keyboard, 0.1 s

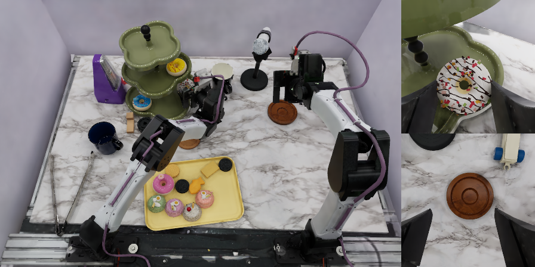R 297 821 640, -3 70 71, 100 0 5, 86. L -49 905 737, -57 1 82, 82 2 57, 65. Camera 955, 0 86 51, 100 0 0

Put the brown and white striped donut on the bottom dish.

L> x40
